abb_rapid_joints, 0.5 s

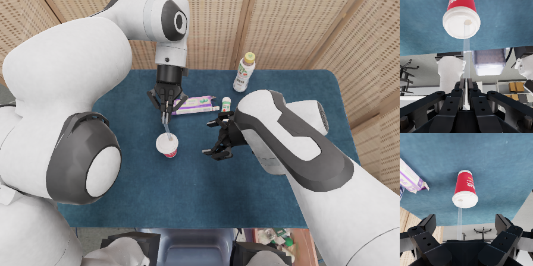R joints 1 -16 16 -152 69 130 17, 391 -7 233, 5 71 -71, -100 8 1, 85. L joints -2 28 -12 -88 -4 64 -57, 437 128 259, -80 4 -60, -6 -100 0, 3. Camera 151 5 864, 37 2 -93, 9 -100 1
T_ROB_R: MoveAbsJ [1.1,-16.5,16.1,-151.9,69.3,130.5,16.7], vmax, fine, tool0;
T_ROB_R: g_MoveTo 84.6;
T_ROB_L: MoveAbsJ [-2.4,28.4,-11.6,-88.3,-4.3,63.5,-56.7], vmax, fine, tool0;
T_ROB_L: g_MoveTo 3.4;

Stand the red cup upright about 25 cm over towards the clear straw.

T_ROB_L: MoveAbsJ [-3.0,30.7,-11.3,-89.1,-4.0,66.2,-57.1], vmax, fine, tool0;
T_ROB_L: g_MoveTo 0.0;
